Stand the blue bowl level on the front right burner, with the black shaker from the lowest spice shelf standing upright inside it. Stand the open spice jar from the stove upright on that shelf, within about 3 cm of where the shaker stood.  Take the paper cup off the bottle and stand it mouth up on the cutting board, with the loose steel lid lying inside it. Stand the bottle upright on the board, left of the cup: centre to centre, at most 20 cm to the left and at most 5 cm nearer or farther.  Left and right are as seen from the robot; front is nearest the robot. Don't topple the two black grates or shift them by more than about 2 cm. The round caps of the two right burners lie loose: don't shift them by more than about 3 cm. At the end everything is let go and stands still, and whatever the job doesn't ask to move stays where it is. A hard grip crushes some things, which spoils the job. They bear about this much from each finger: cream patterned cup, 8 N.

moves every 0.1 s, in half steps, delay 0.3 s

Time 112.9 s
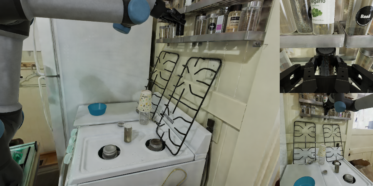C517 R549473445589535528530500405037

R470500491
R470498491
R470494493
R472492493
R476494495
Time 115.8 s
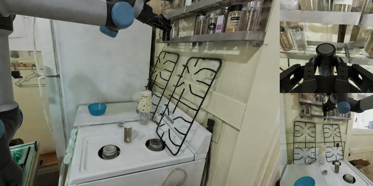C517 R535480448585538537541497409037

R372766609488426510490
R387724588490436508490
R339752592494424508490
R372686563496444506490
R322708562500432506490
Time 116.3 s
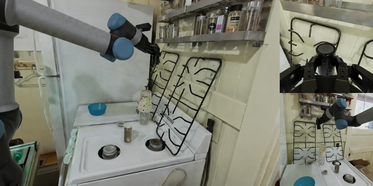C517 R523516465566546559569494428037

R359656543500448506490
R307678541504436506490
R349634527504450504490
R299648521508440504490
R258648509514432503490
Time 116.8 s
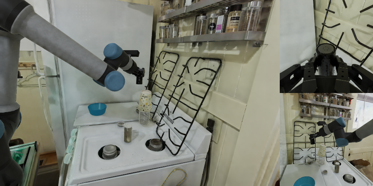C517 R501547476541549577589495455037

R298616503512444504490
R274608492516442503490
R269588482520444503490
R269574474522446505490
R289556472522452503490
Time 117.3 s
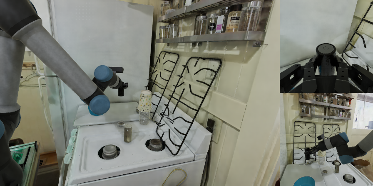C517 R471568479514546588599498485037

R335538474518462503490
R391522482512476504490
R436512488506486502490
R468508495504492502490
R484506499
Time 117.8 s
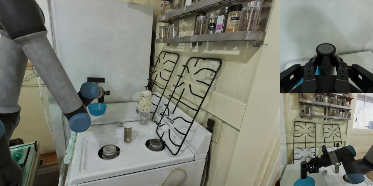C517 R440578476490537593599500510037

R494504498
R498504500
hold
hold
hold
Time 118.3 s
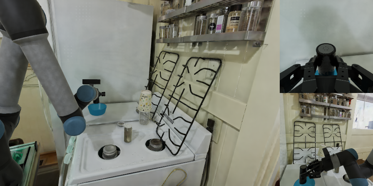C517 R434579475486534593599500515037

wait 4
R500510500
R500522500
R500534500
R500542500
R498546500
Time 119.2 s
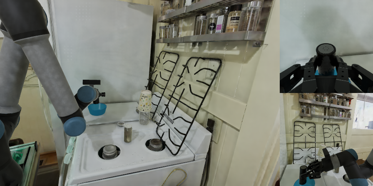C517 R434580475485534593599500516037

R498548500
R498548500
R498548500
R498548500
R498548500
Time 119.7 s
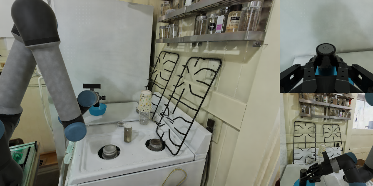C517 R434586475485534593599500515037

R498542500
R498538500
R498530500
R498524500
R500516500500500500526
